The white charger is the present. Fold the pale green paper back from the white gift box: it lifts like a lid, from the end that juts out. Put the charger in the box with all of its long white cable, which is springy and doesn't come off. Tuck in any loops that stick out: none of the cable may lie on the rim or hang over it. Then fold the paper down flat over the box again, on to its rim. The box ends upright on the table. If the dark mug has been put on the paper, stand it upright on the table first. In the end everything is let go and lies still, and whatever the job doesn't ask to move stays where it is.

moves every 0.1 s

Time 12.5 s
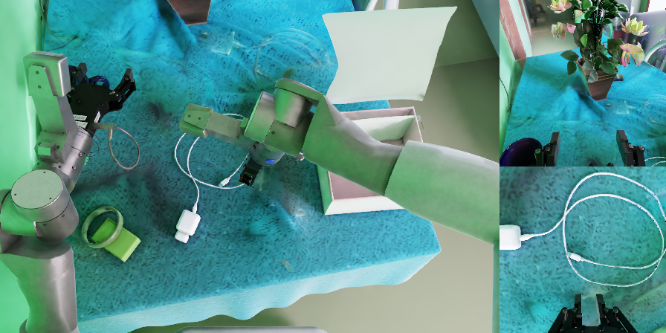C567 R497701329482598511538497592018e575615279 L442650356513526596599502486070e428678226

R471522498e469504506
R483514500
R485508500
R483505500
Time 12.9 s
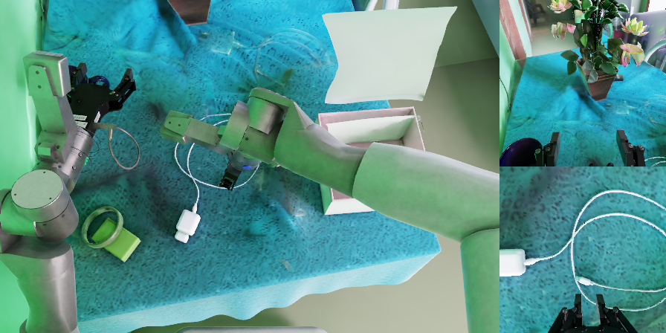C567 R489706329482598511539496592018e566616281 L442650356513526596599502486070e428678226

R482504499
R485502500e483494502
R488502499e485492502
R493501502
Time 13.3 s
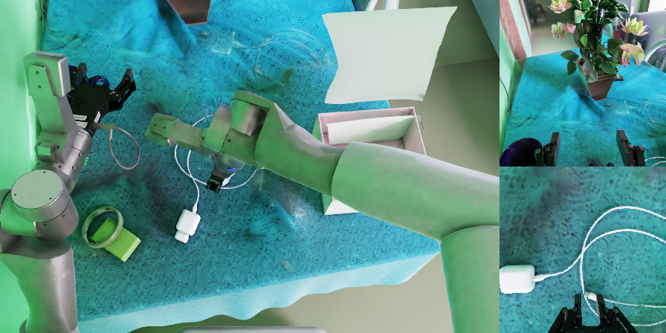C567 R483707328482598511539497592018e560615281 L442650356513526596599502486070e428678226

R494501501
R493501500
R492502499
R492502499e489496500
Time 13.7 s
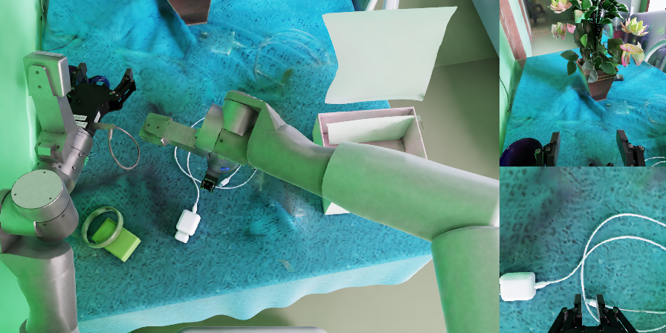C567 R481707328482598511539497592018e557615281 L442650356513526596599502486070e428678226

R495501499e492495500
R500499502
hold
hold
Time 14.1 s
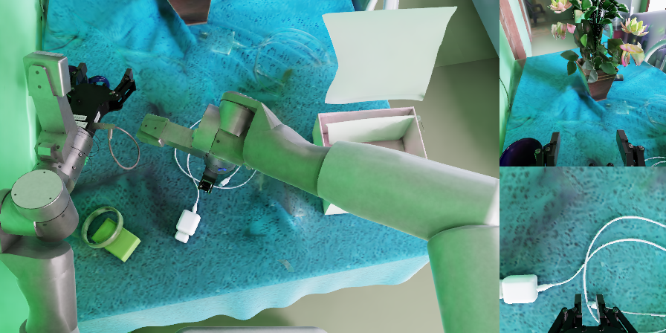C567 R480707328482598511538497592018e555615281 L442650356513526596599502486070e428678226

hold
R500512499
R500523497500499500500
R501522495
R500513497
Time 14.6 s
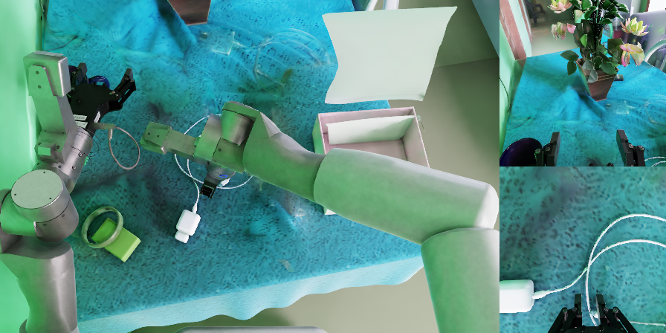C567 R480713328482598511538497593018e554617281 L442650356513526596599502486070e428678226

R500507499499500500490
R500506499499500500490
R499505499500499500486
R499504499500499500491
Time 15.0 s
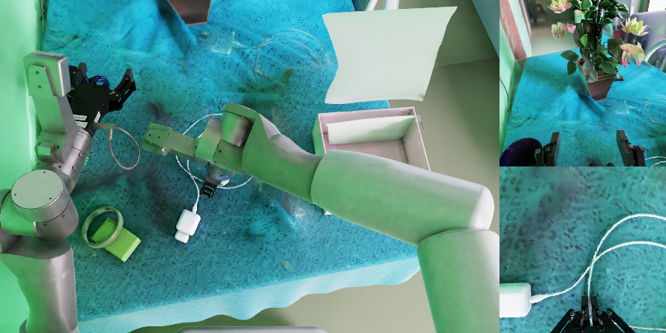C567 R480715328482598511538497593002e554618281 L442650356513526596599502486070e428678226

R500503498
R500502499
R500495499499508501500
R500489499498515502498
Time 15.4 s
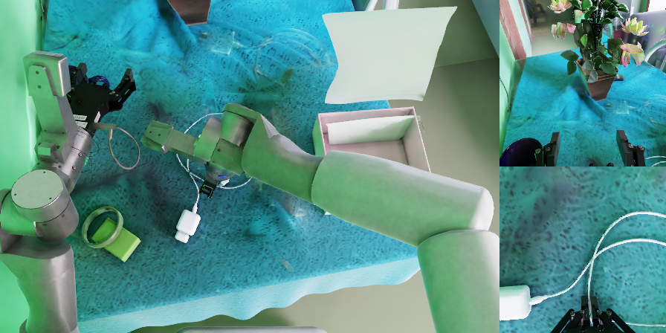C567 R480714329482598512545497589002e554620281 L442650356513526596599502486070e428678226

R498488497497517504498
R497491495497517505498
R496494493497517505498e510508498
R496497492497518504498e507504499
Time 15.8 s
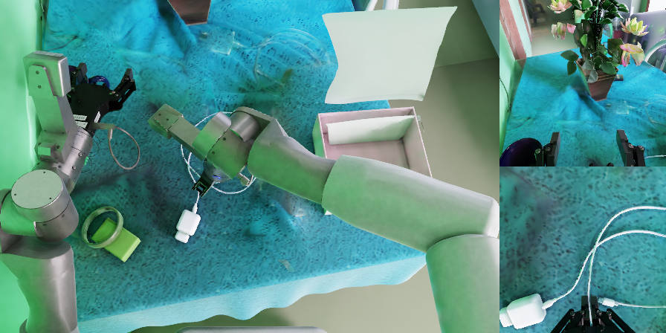C567 R479710327480597513567504575002e559624280 L442650356513526596599502486070e428678226

R498497494498517503498
R496498493498517504498
R496499492498517504498
R495499492498517504498
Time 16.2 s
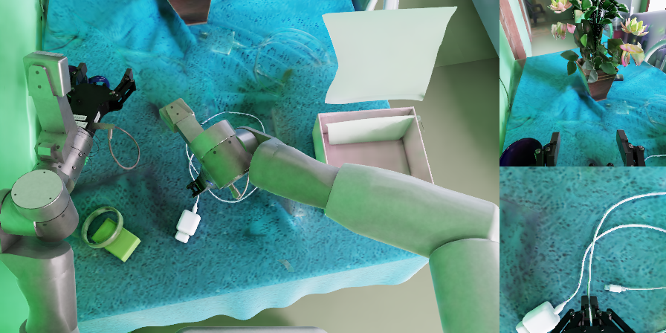C567 R478709325479596517583508555002e561627279 L442650356513526596599502486070e428678226

R496498492497517504498
R496498492497517504498
R496498493498517503498
R495499492498517503498e501520493
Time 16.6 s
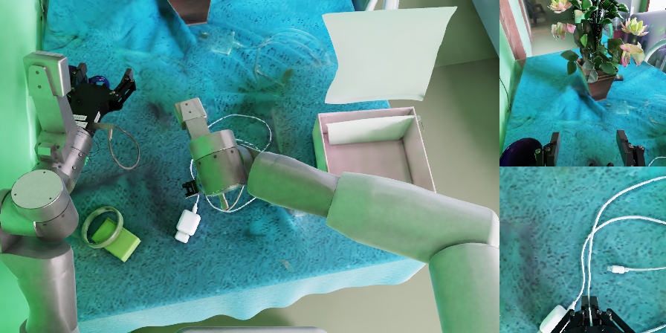C567 R477708323480596520594513530002e561631278 L442650356513526596599502486070e428678226

R494498492498516504498e500523492
R493499490497517505498
R494499491497517505498
R494499491497517504498
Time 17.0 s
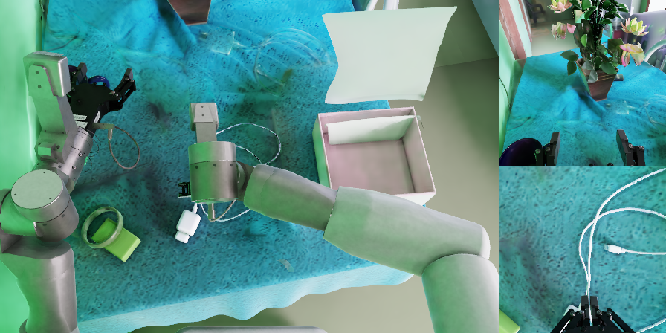C567 R475707321480595522598519508002e561637275 L442650356513526596599502486070e428678226

R494500491497517504498
R493500491498516504498
R495503493498512503498
R495505494499508503498e496513493
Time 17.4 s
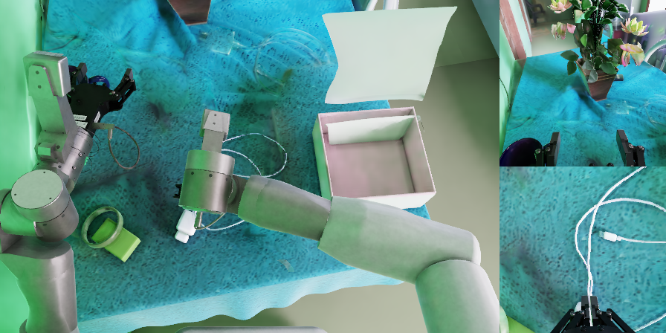C567 R473708319481595524596523484002e560641274 L442650356513526596599502486070e428678226

R497506496499508502498e497513493
R496508493498507502498
R496506496499506502498
R498503498500503501498
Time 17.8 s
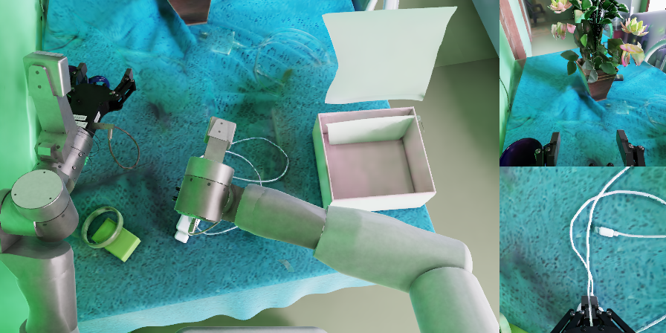C567 R473710317481595525593525474002e559645272 L442650356513526596599502486070e428678226

R499501499
hold
hold
hold
R500504498499500500516
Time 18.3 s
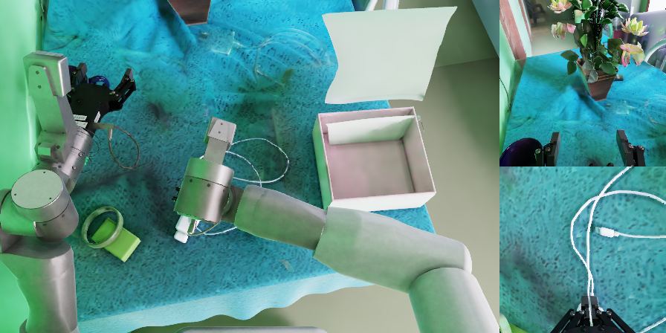C567 R472710317481595525593525474003e559645271 L442650356513526596599502486070e428678226

R500507498499501500516
R500506498500500500515
R500502499500500500506
R500503499
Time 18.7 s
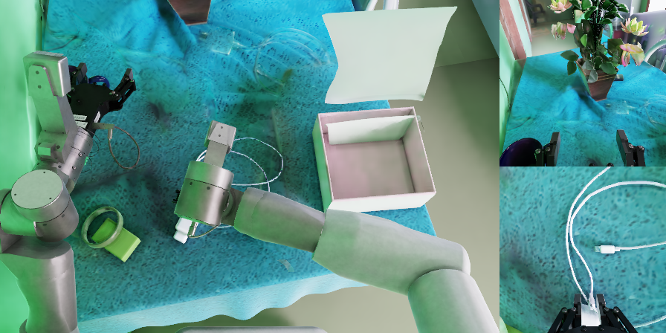C567 R472712316481595524593525474019e559646271 L442650356513526596599502486070e428678226

R501505500
R500506497500500500493
R498504495500500500493
R497503493500500500494
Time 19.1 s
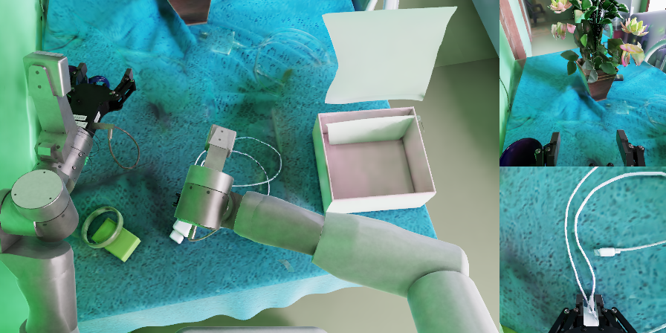C567 R472714315481595524593525473014e559646271 L442650356513526596599502486070e428678226

R496501492
R497502493500499500486
R498502496500499500487
R499501499500500500493
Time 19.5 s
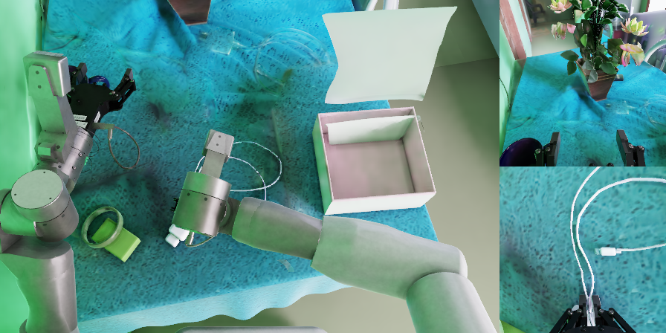C567 R471714313481595524593526473007e558647270 L442650356513526596599502486070e428678226

R500501499500500499493
R500489499501499499493
R501477500
R504467503503494498493
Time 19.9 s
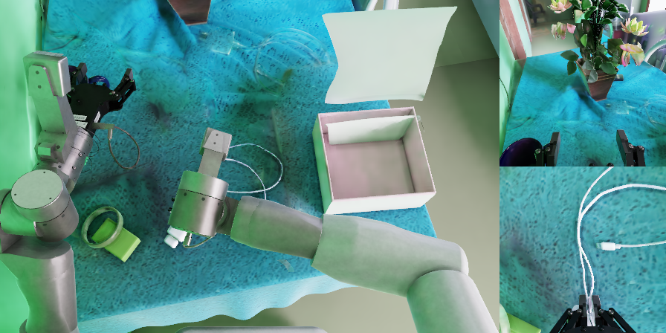C567 R471709312482595525594524476007e559645271 L442650356513526596599502486070e428678226

R509463505506489497493
R511462504508486496493
R512462504509485494493
R513461505509485494493
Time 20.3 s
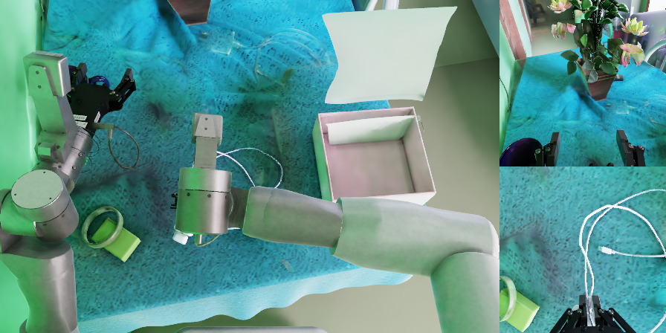C567 R474697312482594529598521494007e564636276 L442650356513526596599502486070e428678226

R513460506509485494493
R514461506509485494493
R513461505509485494493
R513461505508486494493
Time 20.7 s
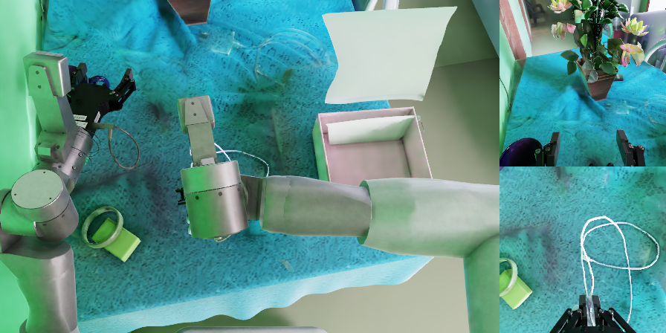C567 R480680313482592536597511521007e570620279 L442650356513526596599502486070e428678226

R513461504509485495493
R513461505509485495493
R512461504508486495493e516470498
R507475504505492497493e509479498
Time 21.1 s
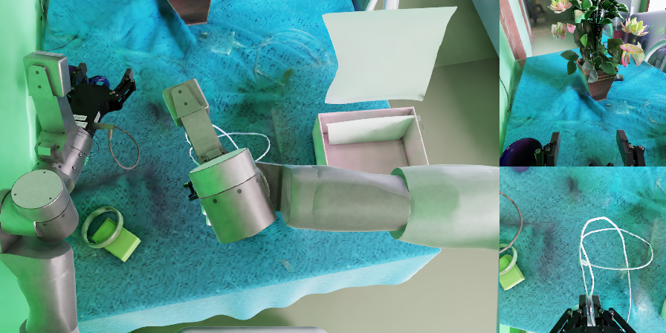C567 R484666314481589542591501541007e576611279 L442650356513526596599502486070e428678226

R503489503503498499493
R501498500
hold
R501499501
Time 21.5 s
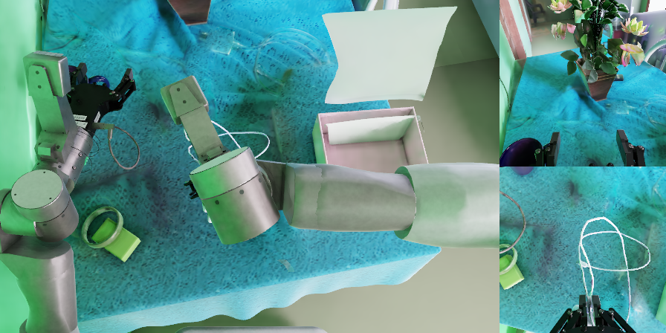C567 R484665314480588543591500542007e576609279 L442650356513526596599502486070e428678226

R501499502
hold
hold
hold
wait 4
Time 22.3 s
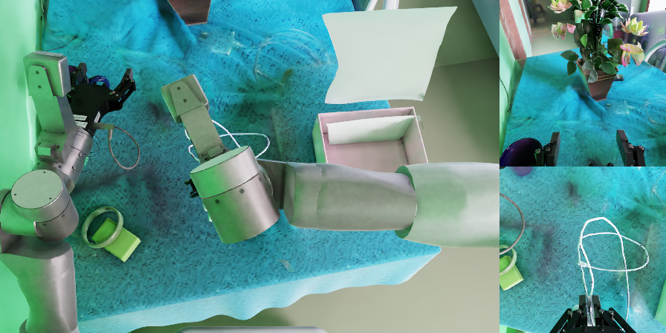C567 R485664314481588543591500542007e578609279 L442650356513526596599502486070e428678226

R514495500500493500493
R528490500500485500493
R524491502501490501493
R524491501501490501493e531481484
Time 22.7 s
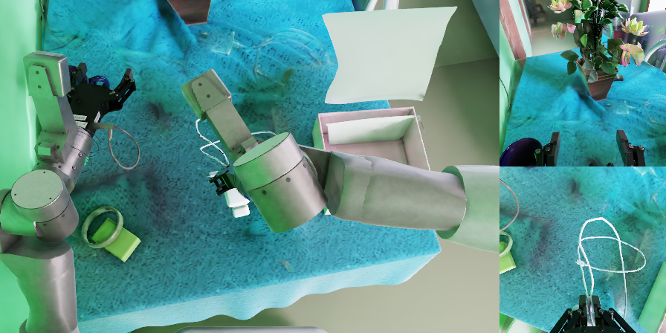C567 R492662315475588541585499553007e587608276 L442650356513526596599502486070e428678226

R528489497500485500493e537481479
R527489503502491499493
R524490502501490500493
R528490498500485500493
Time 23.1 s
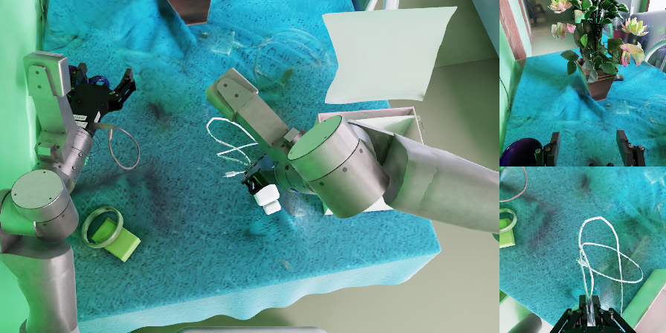C567 R503658315467588535570498571007e600604268 L442650356513526596599502486070e428678226

R524492501500491501493e523497482
R523492499500490501493e521498481
R529489499501485500493
R523491501500491500493
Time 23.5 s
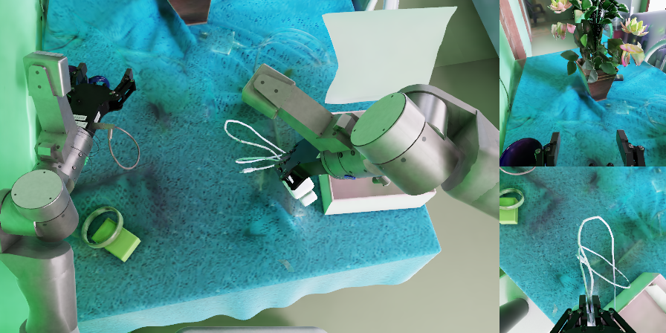C567 R513654315461588529556498583007e609604260 L442650356513526596599502486070e428678226

R524493500500491500493e516489481
R530489500501485500493
R527490502501489500493
R531490500500488499493e514477477
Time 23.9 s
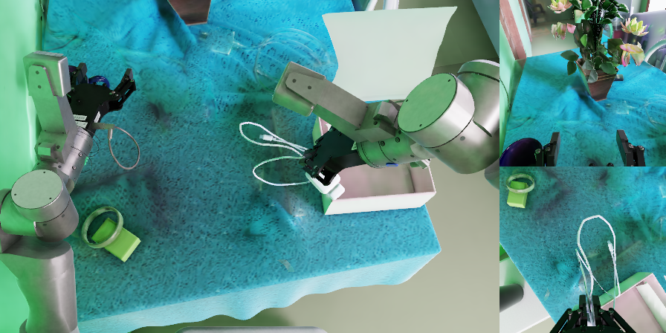C567 R521652314457587523544498590007e614601254 L442650356513526596599502486070e428678226

R535489499500486499493e513475476
R527490502501491499493
R526493500500494498493
R530494496499491497493
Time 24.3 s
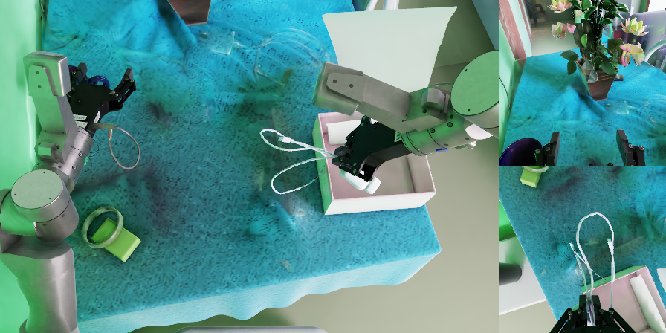C567 R534649313456589514527498596007e619594246 L442650356513526596599502486070e428678226

R527494498500493498493
R527496496499496497493
R531499492498496495493
R530498494499497495493
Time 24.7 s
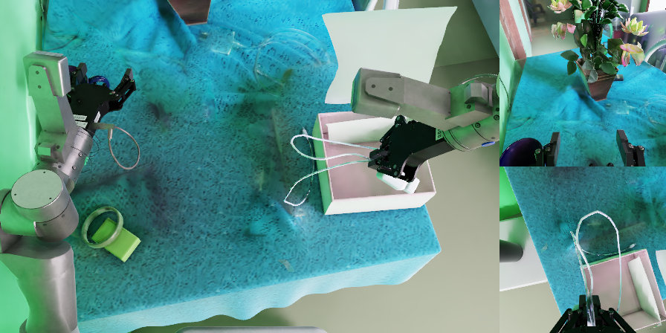C567 R547648311461591510519498598007e621592241 L442650356513526596599502486070e428678226

R529500492498499494493
R532502489497500493493
R534503488497500492493
R519502493499500495493e502490490
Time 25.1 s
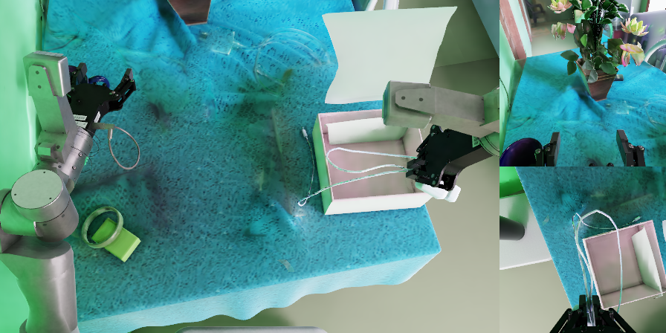C567 R559649308470595506519500598007e623591236 L442650356513526596599502486070e428678226

R518505496499500494493e499488493
R528510496498500490493
R528510497497500491493
R521517504497499491493
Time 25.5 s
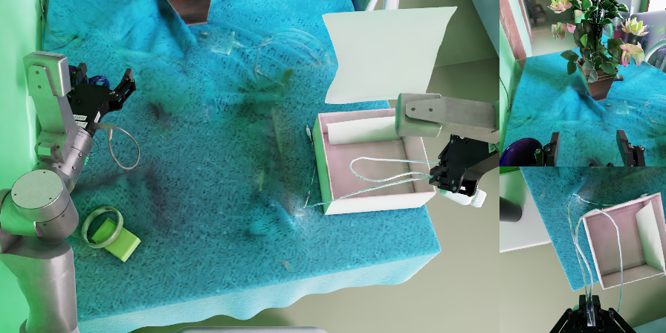C567 R570653307482598504519500598007e622588236 L442650356513526596599502486070e428678226

R518524512497499490493
R515527513497499489493e486485520
R509530513497499489493e483486524
R505531514497499489493
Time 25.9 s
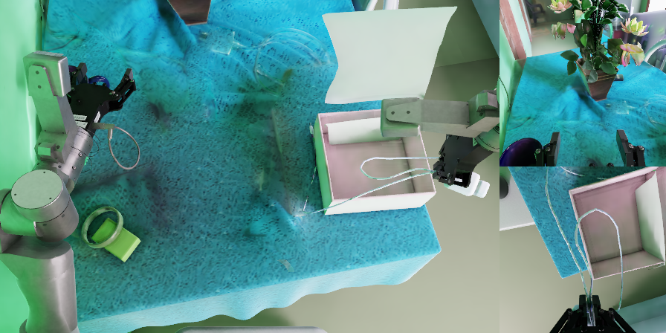C567 R575664313497600501518499598007e617584243 L442650356513526596599502486070e428678226

R502534514497499490493
R501522507498500494493
R497522506498498494493
R494528512499497492493
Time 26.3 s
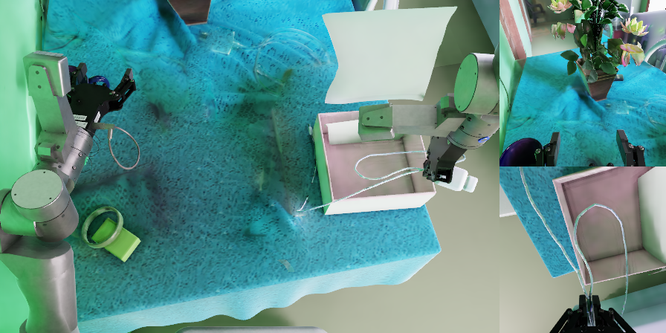C567 R575674318508600500517499598007e611584252 L442650356513526596599502486070e428678226

R493531511498497492493
R489530511498493492493
R484530513498489492493
R486521506498492495493
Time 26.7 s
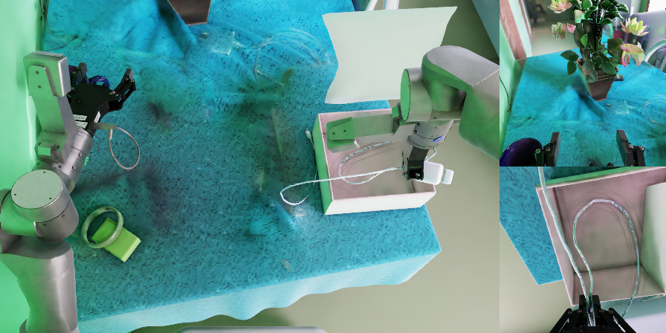C567 R572684323518598500508499600007e602586262 L442650356513526596599502486070e428678226

R485518506499490496493
R481520511500485496493
R477523511498483497493
R480523512498483499493
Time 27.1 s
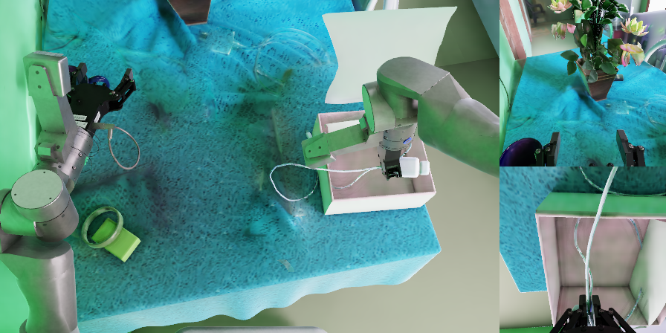C567 R564692328522597504487499599007e594590269 L442650356513526596599502486070e428678226

R487524512498484504493
R493525510497485509493
R500526508496488510493e509525500
R502524506497491509493e509525500
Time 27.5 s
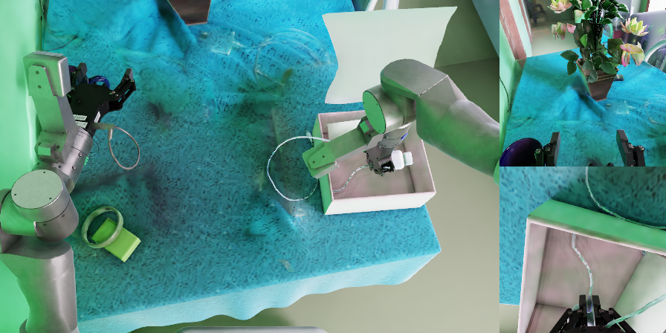C567 R562701333511599504466500594007e594597271 L442650356513526596599502486070e428678226

R501523503497493508493
R500513501498496504493
R500510501498497503493
R499510501498495504493
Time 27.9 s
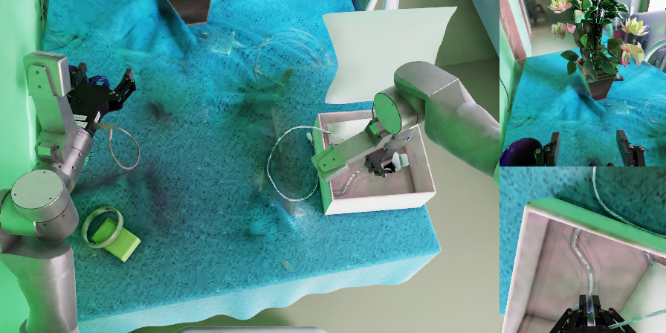C567 R562706333504600501460500592007e595601271 L442650356513526596599502486070e428678226

R500511501499496504493
R499509501499497503493
R500508501499497503493
R499508501499497503493
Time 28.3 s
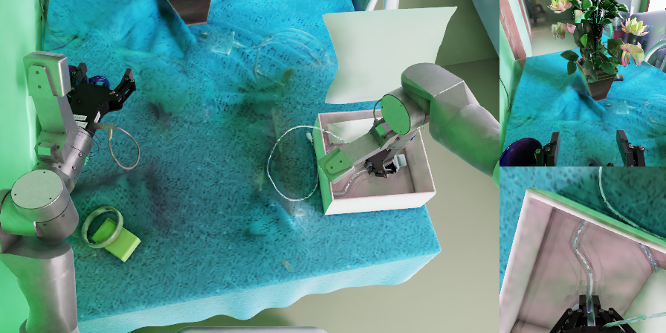C567 R563710334500600500455500589007e595604271 L442650356513526596599502486070e428678226

R499509501499497503493
R499508501499497502493
R498504500
R497501500
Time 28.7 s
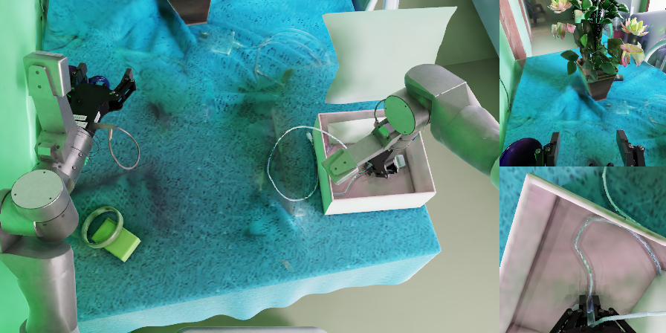C567 R563712335497600499452500588007e595606272 L442650356513526596599502486070e428678226

R497501499
R497501499
R497501499
R497500499
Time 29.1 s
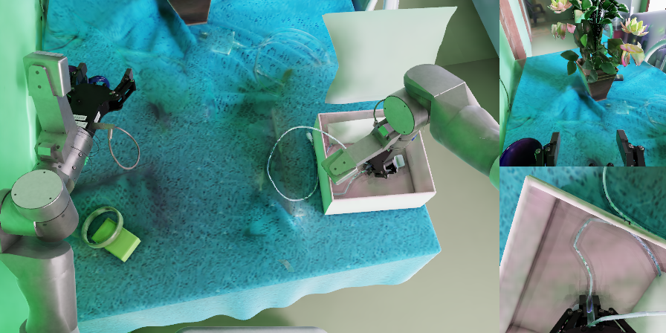C567 R563712335497600499452500588007e595606272 L442650356513526596599502486070e428678226

hold
hold
hold
hold
R500500500500500500540
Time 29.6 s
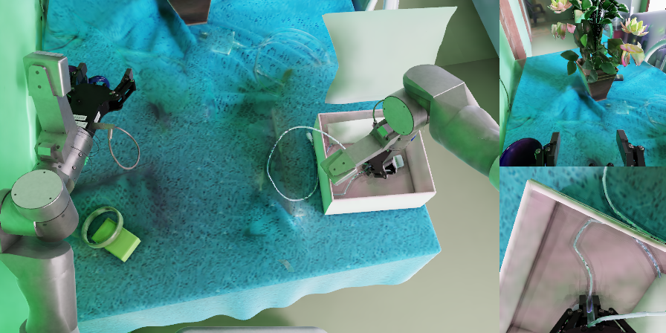C567 R562712334497600499452500588011e595606272 L442650356513526596599502486070e428678226

R500500500500500500540
R500500500500500500540
R500500500500500500523
R500500500500500500510
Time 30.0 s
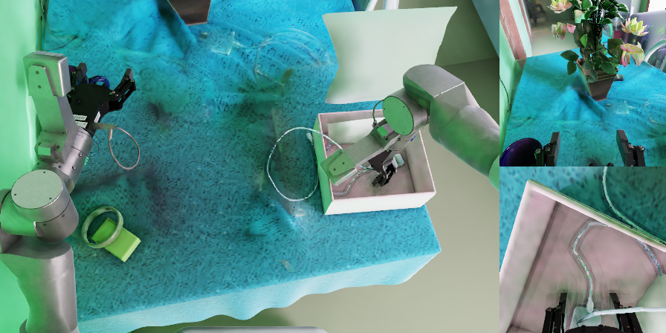C567 R562712334497600499452500588053e595606272 L442650356513526596599502486070e428678226

hold
hold
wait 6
R501478501
R502456501
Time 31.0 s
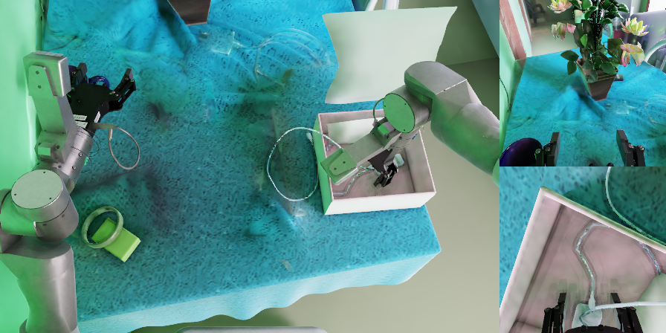C567 R562707334497600498451501587056e595603271 L442650356513526596599502486070e428678226

R502444504
R502445504
R494456501501505501500
R488465498501509501500
